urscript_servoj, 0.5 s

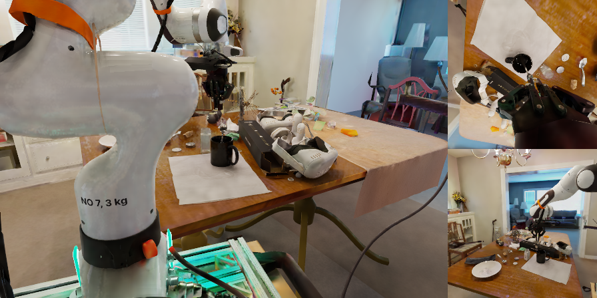R joints 0 16 -33 -113 10 133 20, 531 -328 210, 6 -6 -100, 85 53 2, 14. Camera -403 -35 416, 89 -30 -35, -32 -95 1
servoj([-0.0013, 0.2761, -0.5768, -1.9728, 0.1661, 2.3157, 0.3478])
rq_move(213)

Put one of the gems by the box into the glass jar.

servoj([-0.0556, 0.5272, -0.5026, -1.6358, 0.2727, 2.1370, 0.3921])
rq_move(255)
